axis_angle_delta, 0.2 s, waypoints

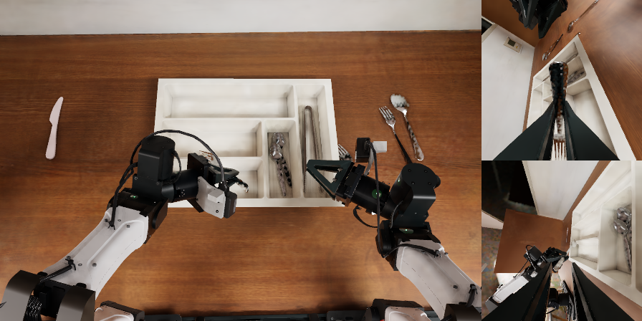R 294 -119 177, 52 84 -14, 10 -22 -97, 29. L 297 40 130, 32 -83 -46, -70 12 -70, 13. Camera 30 35 886, 37 -2 -93, -2 -100 1

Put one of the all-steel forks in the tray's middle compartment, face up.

right position: -1.4 -4.7 -1.6; rotation: -0.75 -0.30 -0.58 19.8; gripper: 3.0
left position: 4.1 0.6 0.5; rotation: 0.54 0.62 0.58 21.5; gripper: 0.0
